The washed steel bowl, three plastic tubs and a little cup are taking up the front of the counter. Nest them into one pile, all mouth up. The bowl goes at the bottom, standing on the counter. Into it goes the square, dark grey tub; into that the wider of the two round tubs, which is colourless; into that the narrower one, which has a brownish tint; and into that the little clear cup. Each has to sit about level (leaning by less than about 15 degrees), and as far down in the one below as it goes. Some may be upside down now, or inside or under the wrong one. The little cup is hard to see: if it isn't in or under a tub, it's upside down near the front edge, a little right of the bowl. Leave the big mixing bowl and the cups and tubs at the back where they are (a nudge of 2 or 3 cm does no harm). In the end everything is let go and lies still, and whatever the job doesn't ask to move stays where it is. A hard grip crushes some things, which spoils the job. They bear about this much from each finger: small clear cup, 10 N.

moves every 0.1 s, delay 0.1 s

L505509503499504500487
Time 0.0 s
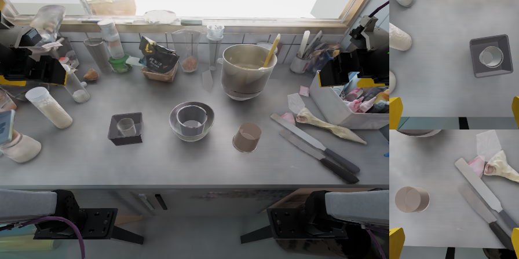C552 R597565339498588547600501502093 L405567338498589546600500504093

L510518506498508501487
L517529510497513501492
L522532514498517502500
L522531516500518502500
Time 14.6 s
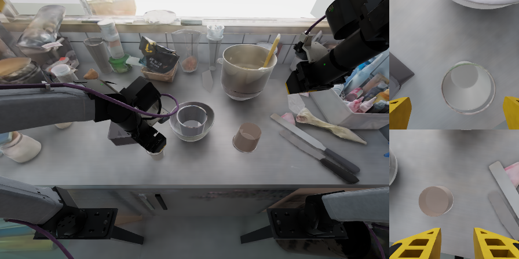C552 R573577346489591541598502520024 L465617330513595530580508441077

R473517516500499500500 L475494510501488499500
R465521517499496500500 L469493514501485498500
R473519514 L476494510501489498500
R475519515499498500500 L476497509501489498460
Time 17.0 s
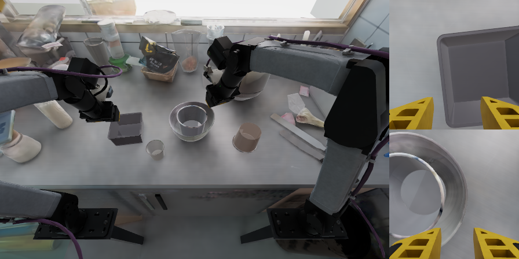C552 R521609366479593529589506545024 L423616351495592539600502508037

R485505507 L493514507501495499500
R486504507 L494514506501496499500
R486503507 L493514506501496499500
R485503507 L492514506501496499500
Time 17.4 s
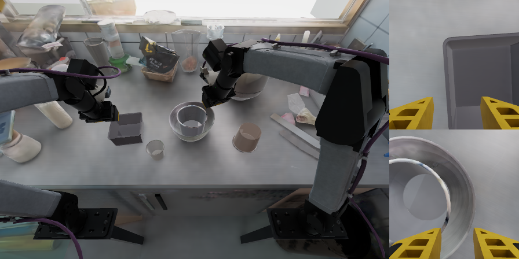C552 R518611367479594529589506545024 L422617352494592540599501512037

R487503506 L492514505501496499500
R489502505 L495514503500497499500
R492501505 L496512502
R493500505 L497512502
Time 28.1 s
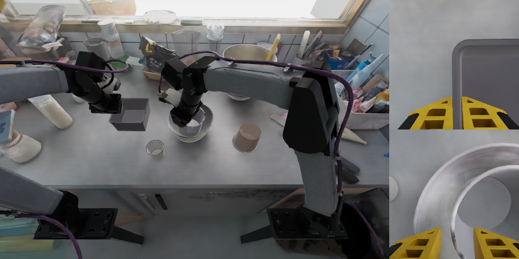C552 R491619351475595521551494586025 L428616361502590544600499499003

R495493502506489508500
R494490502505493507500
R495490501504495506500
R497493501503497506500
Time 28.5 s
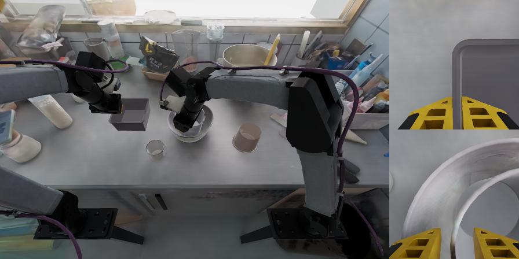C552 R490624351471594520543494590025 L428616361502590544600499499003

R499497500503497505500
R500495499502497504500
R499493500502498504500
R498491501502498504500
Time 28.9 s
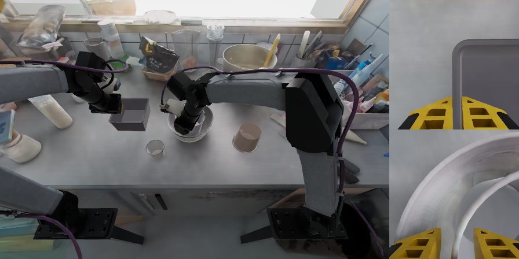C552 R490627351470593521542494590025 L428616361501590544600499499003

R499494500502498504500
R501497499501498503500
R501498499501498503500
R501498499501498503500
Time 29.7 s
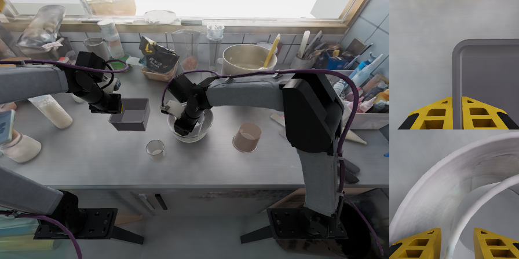C552 R490630352468592523543493590025 L428616361501590544600499499003

R501494497500498501495
R501494497500498501490
R501494497500498501490
R500493498500498502491
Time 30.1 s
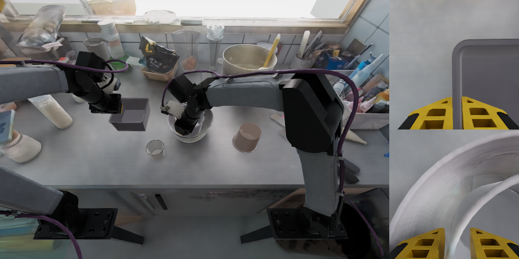C552 R490630351468592522542493591015 L428616361501590544600499499003

R500492499500499502493
R500492500500500502495
R500494500500500501495
R501495501500500500495
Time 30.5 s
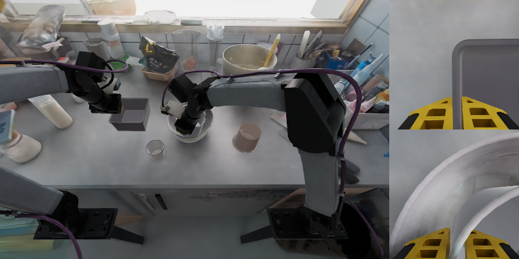C552 R489629351467592521541494591008 L428616361501590544600499499003

R501496501501500500495
R501497501501500500505
R501497501
hold
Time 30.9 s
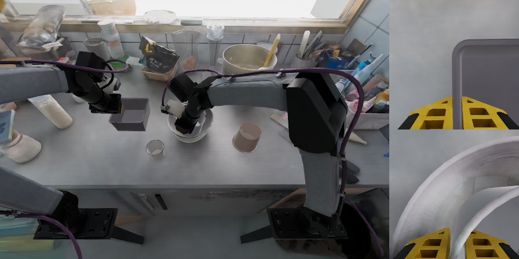C552 R489628351466592521540494591008 L428616361501590544600499499003

hold
R501502500
R501502500
R501502500
R501502500
R501502500
R501502500
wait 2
R501492500
R501482500
R500467500
R498451502
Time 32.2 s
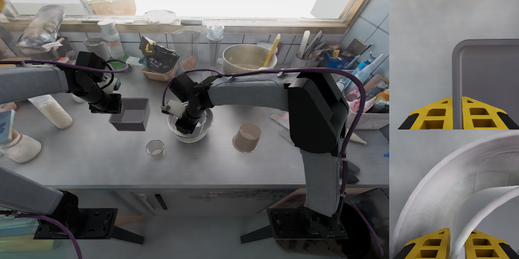C552 R491628350468592520540494591008 L428616361501590544600499499003

R496439505502501502500
R497437503
R500450500
R510457497 L506493501500503501500
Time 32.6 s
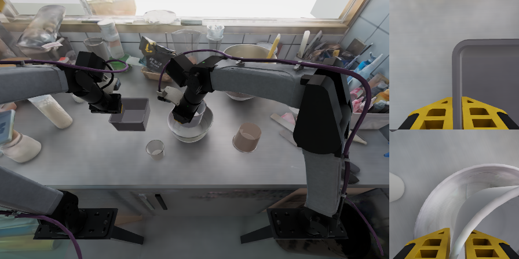C552 R488610352465591523540493591008 L428615361501590544600499499003

R517459494498502498500 L513486502500506501500
R517463496 L514485501500507501500
R526467497500504500500 L520485499498509501500
R535475495501505501500 L525487496495512501500
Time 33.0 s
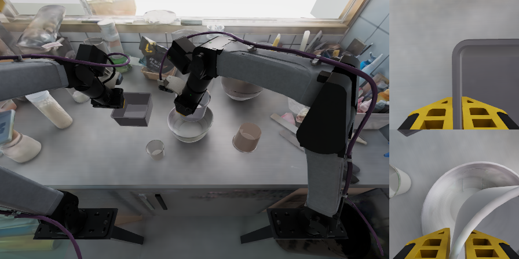C552 R492603351467592521542494591008 L432610364503588548600498496003

R544482493500506500500 L532485497494515502500
R533489495500505500500 L525493496494512502500
R530493498501505500500 L527505495492512503500
R532497497500505500500 L530514494489513503500
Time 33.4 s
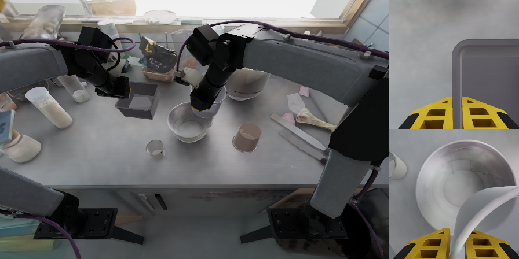C552 R505596349468592524548494588008 L441599366509585551599499485003

R539498496500506500500 L537512496489515503500
R529493501502505502500 L529511497491513503500
R527491501503504502500 L530511497492513502500
R528494500503503502500 L532514497492514503500
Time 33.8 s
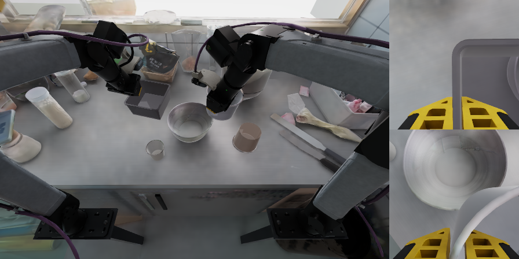C552 R517596348471593524553494585008 L450597367512587548597500475003

R536497499502504502500 L541515499491516503500
R527496501502504502500 L533517497491513502500
R525495501502503503500 L532518497491513502500
R526497499502503503500 L533520497491513502500
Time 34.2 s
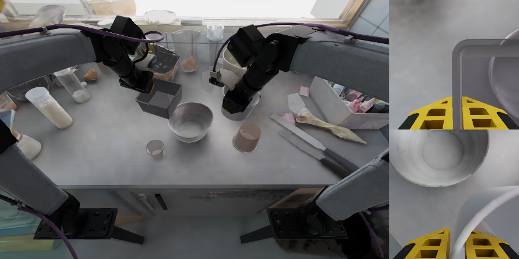C552 R530595347473592527558493581008 L461596369517587546593501464003

R534500496500503502500 L541519499492516503500
R525498499501502503500 L534520497492514502500
R523496499501500503500 L534523496491514503500
R523500497500498503500 L533524497491514503500
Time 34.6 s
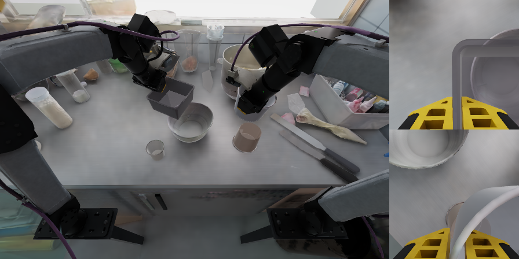C552 R542594346475592530563492578008 L473596370521588543588502453003

R526501496499498503500 L537525499492515503500
R522500497 L532527496492514503500
R508500496499497502500 L526528494491513503500
R498501495498496502500 L521526495492511503500
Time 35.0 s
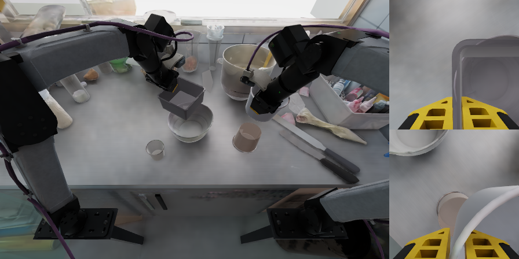C552 R551594346475591532564491576008 L482597372525588541583502445003

R495503495498497502500 L519526496492510503500
R495503496497497502500 L518526495492509503500
R495503496498498502500 L515526494492509503500
R495501497498498502500 L513527493492508503500
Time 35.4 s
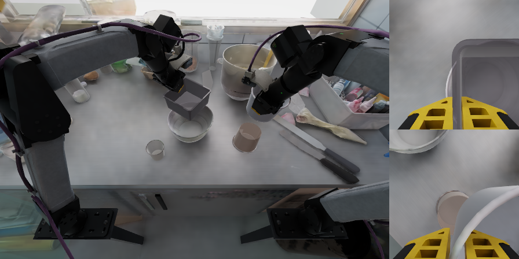C552 R551594345474591531563491577008 L488597373527588539580502440003

R496501498 L512527493492508503500
R497501498 L512526494492508503500
R498501499 L513526494492508502500
L510526494492507503500
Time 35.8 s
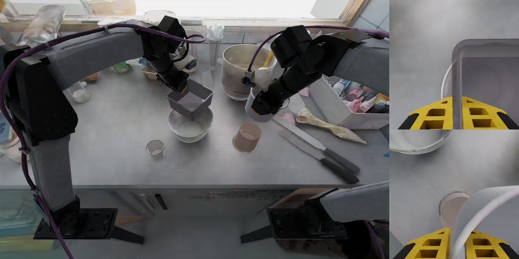C552 R550594345472591530562493578008 L491598373528588538578503437003

L507526493492506503500
L505525493492505503500
L504525492492504503500
L504524493492504502500
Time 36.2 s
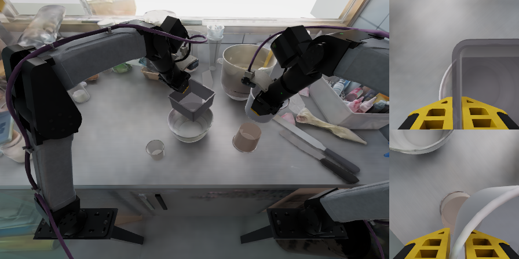C552 R550594344472591529562494578008 L492598373528588537577503436003

L504524493492504502500
L503522493493504502500
L502514495495503502500
L501505496
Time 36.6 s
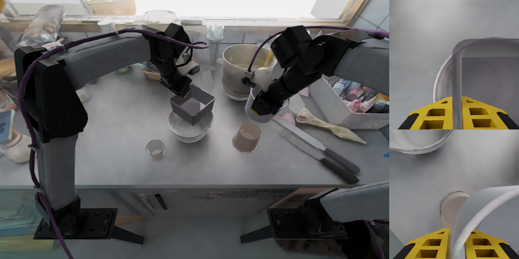C552 R550594344472591529562494578008 L492604372527591531575500434003

hold
hold
hold
L499498501
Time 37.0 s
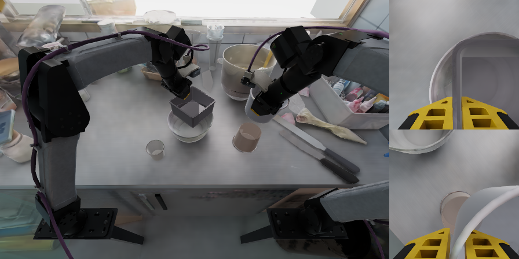C552 R550594344472592529562494578008 L493605371527592529574499433003

L499498501
L499498501
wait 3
L497504500
L496509499
L496517499
L496522500
L499521503503500498500
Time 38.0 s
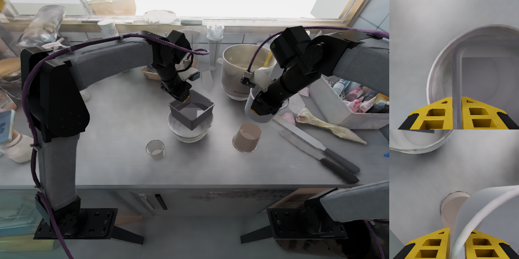C552 R550594344472592529562494578008 L492609370525593527574499433003

L501518506504500497500
L502509507505500496500
L502506508506500496500
L501508509506500497500
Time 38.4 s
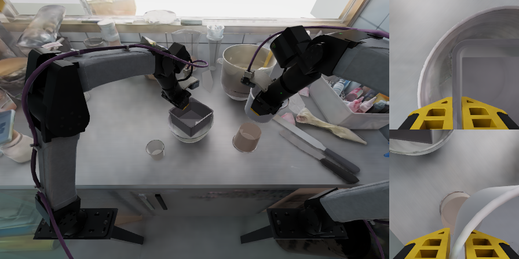C552 R550594344472592529562494578008 L492616368526594524573498432003

L500510509506499498500
L499509510506499498500
L498508508505499499500
L497508507505499499500
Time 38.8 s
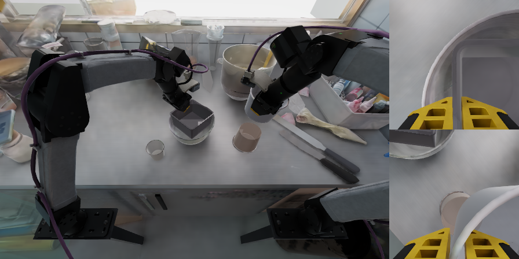C552 R550594344472592529562494578008 L492620369527593525573497431003

L497509506505499499500
L497510506504498500500
L497507506504498500500
L498502508504498499500
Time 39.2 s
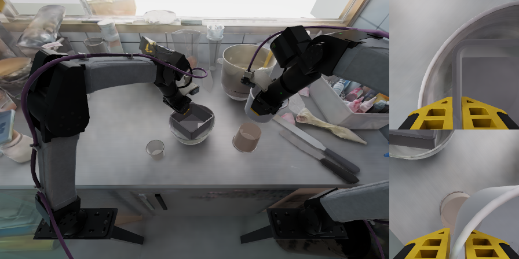C552 R550594344472592529562494578008 L492623369528593526573497431003

L497503507504498500500
L497503506504498500500
L497503506504498500500
L496503506503498500500
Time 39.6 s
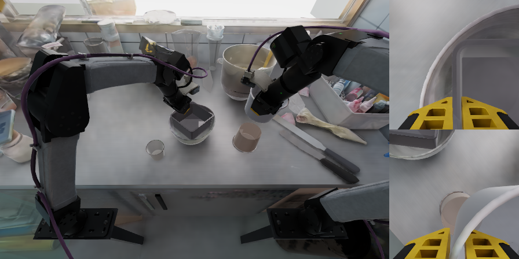C552 R550594344472592529562494578008 L493623369528592526573498431003

L496501505503498500500
L498501504
L498501503
L498501503
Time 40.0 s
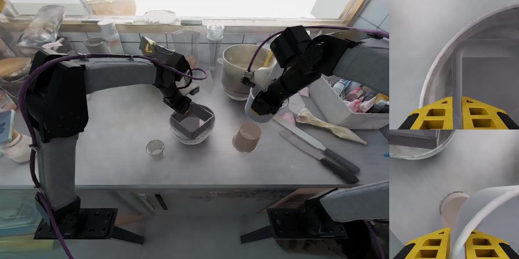C552 R550594344472592529562494578008 L493623369529592528573498431003

L498501502
L498501502
L498501502
L498501501
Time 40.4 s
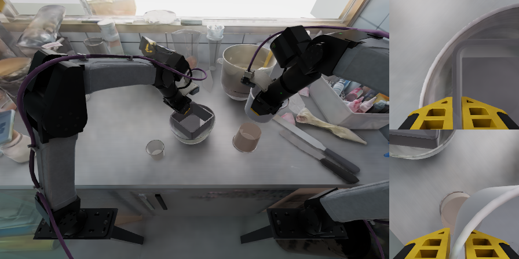C552 R550594344472592529562494578008 L493623370529591529573498431003

L498501501
L498501500
L498501499
L498501499
L498501499
L499501499
L499501499499500501514
L499501499499500500509
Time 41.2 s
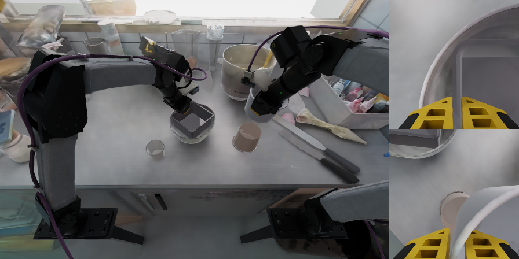C552 R550594344472592529562494578008 L493623370529591530573499432005

L499501499499500500505
L501501497
L502501497
L502501497
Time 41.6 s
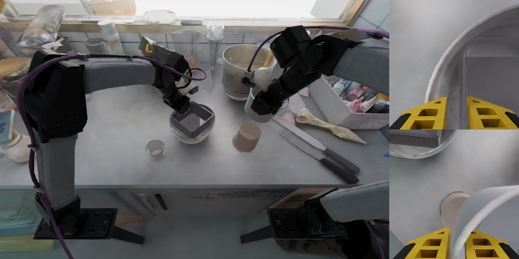C552 R550594344472592529562494578008 L492623371528591531574500432012

L502501497
L502501497
L501501498
L501501498
L501500498
L501500498
L501501498
L501500498
L501500498
L501500498
hold
L501491498
L502482497
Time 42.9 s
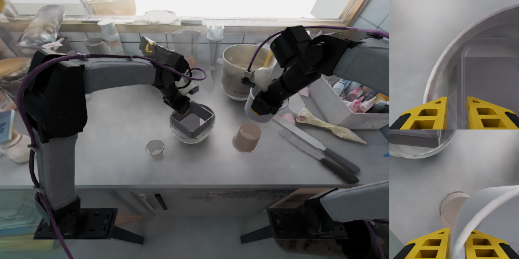C552 R550594344472592529562494578008 L492623371528591530573500432012

L502469498
L503455502
R491499501500499500500 L492454496503498498500
R481499501499498500500 L478461487504496498500
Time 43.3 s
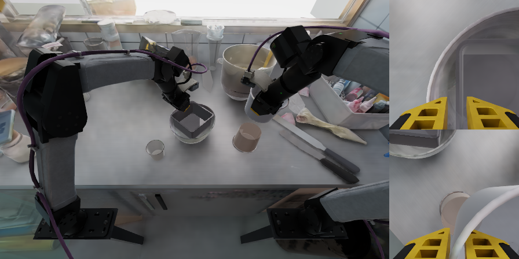C552 R550594345472591529562494578008 L492618371527592529573500432012

R478499501499497500500 L472469481503495498500
R469500500498496499500 L466468480504493498500
R465499500498497499500 L465467485507492497500
R458499501497496499500 L462469484507492497500
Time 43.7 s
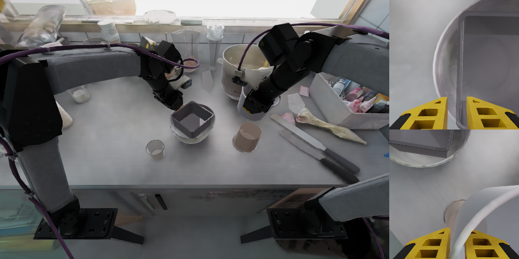C552 R542593346471592528557493582008 L484612363526592529576499435012

R472501499497498499500 L474473493508494497500
R473502499497499499500 L476471496509493496500
R471502499497499498500 L473472494509493497500
R461500500497497498500 L466471489509491497500
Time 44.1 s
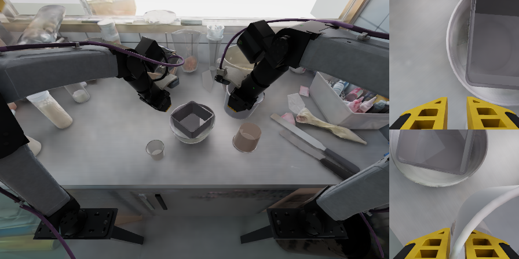C552 R531593347470592525553494585008 L474607357526591531579498439012

R471502498497498499500 L474471495510493497500
R473505497496498498500 L474470495510493497500
R472505497496498498500 L471473492509493498500
R462503500497496498500 L463474488509491498500
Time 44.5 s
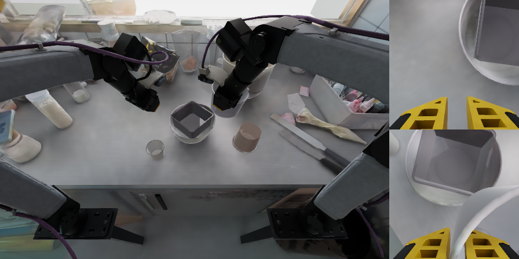C552 R520592347469593522549495587008 L466601353527589537583499444012

R471505497497497498500 L472476492508493499500
R473507496496498497500 L471476490508493499500
R472508497496498497500 L469479487506493500500
R463508499496497497500 L460480482506492500500
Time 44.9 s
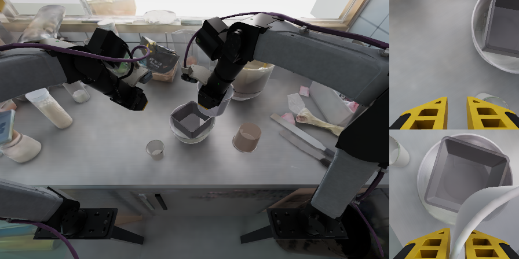C552 R508593348469593520544496590008 L458596349526586543586499449012

R473510496496498497500 L470481486505494500500
R476512495496499497500 L471481485505495500500
R479512495496501497500 L470484483504496500500
R473511498497501498500 L466486480504496500500
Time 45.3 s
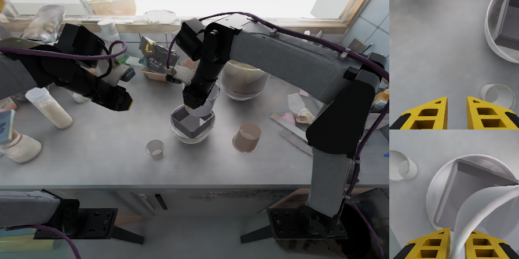C552 R497594349468593518540496591008 L448591345524585548590499457012

R476513496497500498500 L472486482504498500500
R488513495497501497500 L479488484504501501500
R499510496497502497500 L483492486502503501500
R503506497498502497500 L484494487502503501500
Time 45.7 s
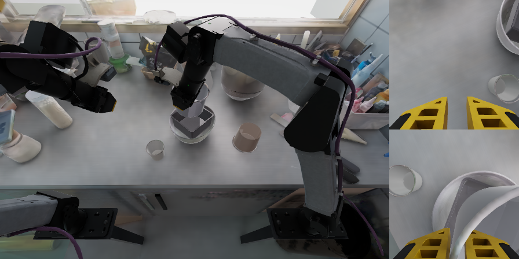C552 R490596349468593517539497592008 L439588341522583551592499462012

R502505498498502498500 L487494488502503501500
R502505498 L490493489503504501500
R501505498 L492493490503504501500
R501505498 L492494491503503501500
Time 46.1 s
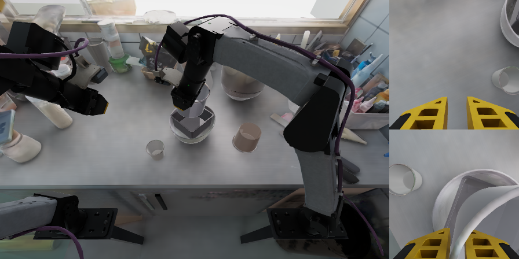C552 R490596349469594516540497591008 L434588338522583551592499462012

R501505498 L492494492503503501500
R500504499 L492494492503503501500
R500502499 L493494494503503501500
L497495495503503501500
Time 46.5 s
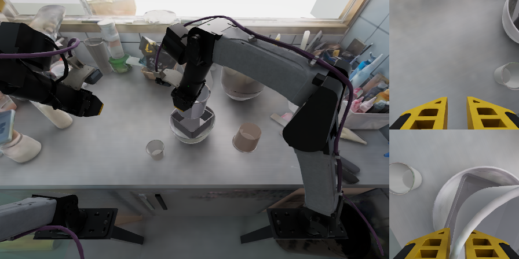C552 R491597349470594516541498591008 L431587337522583551592499462012

L499495496502503501500
L500495496503503501500
L500495497503502501500
L499494498503502501500
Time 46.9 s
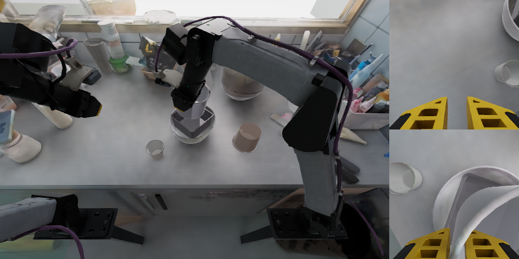C552 R491597349470594516541498591008 L431587336522584550592499461012

L499495498503502501500
L500497499
hold
hold
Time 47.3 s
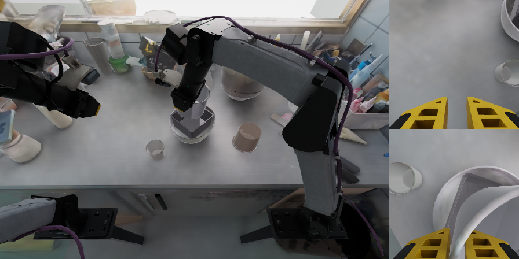C552 R491597349470594516541498591008 L431586335522582552591501460012

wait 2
R501505498
R502509497499500499500
R502515497
R500514500
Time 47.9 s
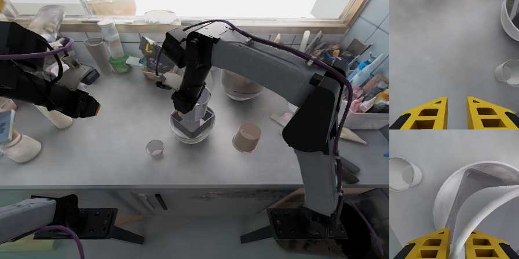C552 R492600347473595513541499591008 L431586335522582552591501459012

R497515502502500503500
R496513504503500505500
R495503505505500506500
R495499505505500506500
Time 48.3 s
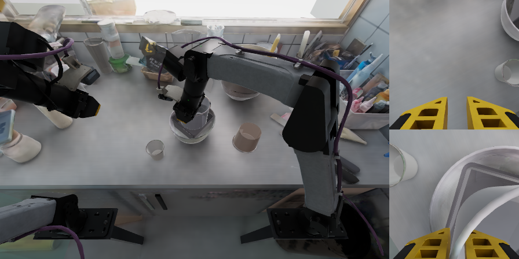C552 R493611346476597510541501591008 L431586335522582552591501459012

R494494506505500507500
R495494505505500507500
R496493504505500507500
R496490504505500507500
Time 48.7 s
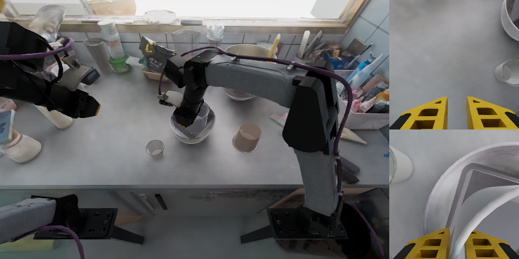C552 R492616347476597510541500591008 L431586335522582552591501459012

R497488503505500506500
R497487503505500506500
R498487503504500506500
R498488503504500506500
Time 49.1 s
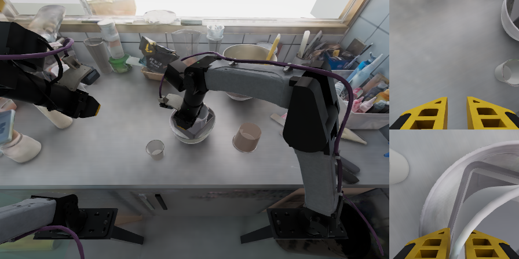C552 R492619347475596511541500591008 L431586335522582552591501459012

R498488503504500505500
R498488503504500505500
R498488503503500505500
R498488503503500505500
